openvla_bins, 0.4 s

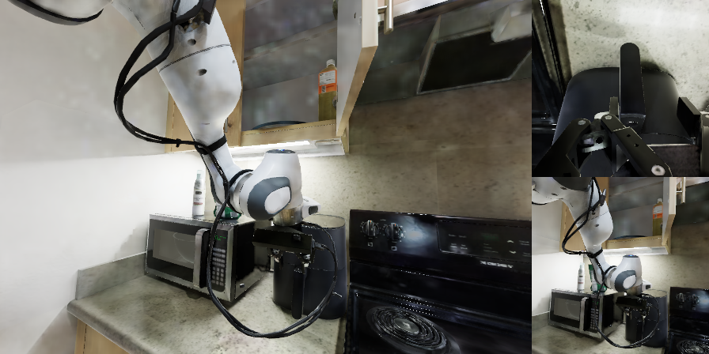R 77 262 546, 12 94 33, -93 0 36, 61. Camera 399, 3 -100 8

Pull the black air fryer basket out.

134 154 137 127 131 129 179
